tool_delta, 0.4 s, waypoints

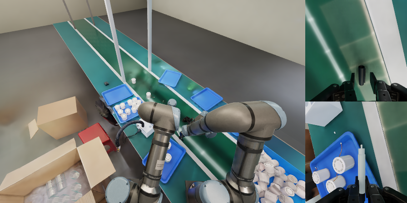R 258 1008 448, -49 85 -20, 79 53 32, 14. L 166 1102 718, -5 99 16, -96 0 -28, 34. Camera 1126, 1 76 65, 100 -1 0

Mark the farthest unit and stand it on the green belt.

R498516493494510495486 L580559411499504490548
